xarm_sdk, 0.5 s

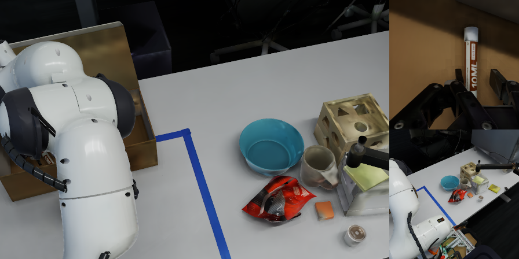R 603 126 31, -32 -11 -94, -34 94 0, 40. Camera -249 -48 1129, 59 -18 -79, -29 -96 0
arm.set_servo_cartesian([602.7, 126.5, 31.1, 179.9, -19.7, -159.8])
arm.set_gripper_position(382)

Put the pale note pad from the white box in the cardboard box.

arm.set_servo_cartesian([590.2, 102.5, 178.0, 179.5, -19.3, -160.8])
arm.set_gripper_position(760)
